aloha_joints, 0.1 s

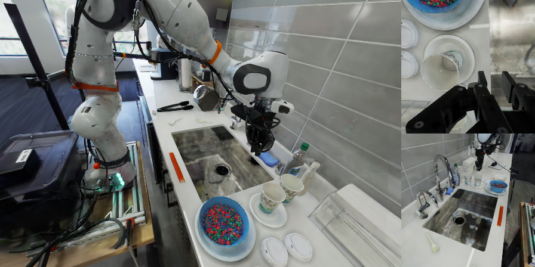R joints -12 7 -10 -118 -11 127 -12, 525 -244 230, -4 -17 -98, 7 98 -17, 25. Camera 123 -609 634, 33 75 -57, 93 -36 7
[-0.213, 0.124, -0.167, -2.061, -0.190, 2.211, -0.210, 0.29]

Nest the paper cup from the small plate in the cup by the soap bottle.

[-0.240, 0.238, -0.176, -1.965, -0.185, 2.252, -0.267, 0.29]
